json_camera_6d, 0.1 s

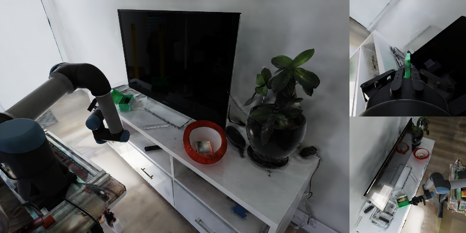R -443 -111 1335, 6 -52 85, 60 -66 -45, 14. Camera 882, -5 -85 -53
{"arm": {"position": [-0.443, -0.111, 1.335], "rotation": [-0.794, -0.542, -0.276, 0.605, -0.656, -0.451], "gripper": 0.014}}

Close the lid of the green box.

{"arm": {"position": [-0.436, -0.119, 1.330], "rotation": [-0.650, -0.665, -0.368, 0.757, -0.527, -0.386], "gripper": 0.000}}
